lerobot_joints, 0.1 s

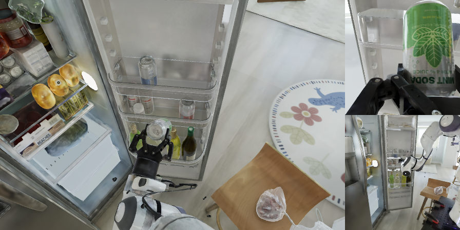R joints -27 21 23 -128 -141 94 149, 670 -235 1098, 62 -75 23, 77 63 -2, 67. Camera 299 -35 1710, 50 -35 -79, -58 -82 0
{"j1.pos": -27.3, "j2.pos": 21.3, "j3.pos": 22.7, "j4.pos": -127.6, "j5.pos": -141.2, "j6.pos": 94.4, "j7.pos": 149.1, "grip.pos": 76}

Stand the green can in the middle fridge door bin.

{"j1.pos": -25.9, "j2.pos": 34.0, "j3.pos": 19.2, "j4.pos": -115.7, "j5.pos": -149.3, "j6.pos": 87.5, "j7.pos": 150.1, "grip.pos": 30}
